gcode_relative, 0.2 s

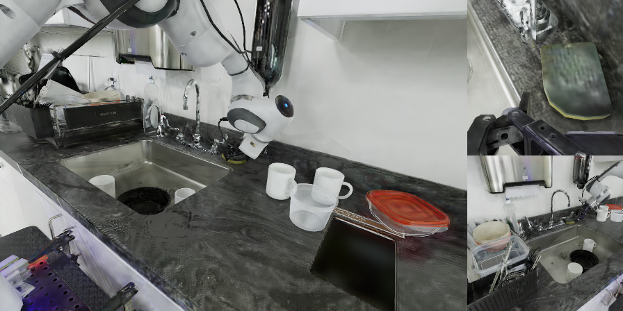R 743 -33 23, 35 60 -72, 86 -51 -1, 85. Camera 16 -456 360, 80 48 -37, 54 -84 8

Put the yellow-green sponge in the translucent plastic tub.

G91 G1 X1.3 Y2.0 Z-2.3 A0.0 B0.0 C0.0 S84.5
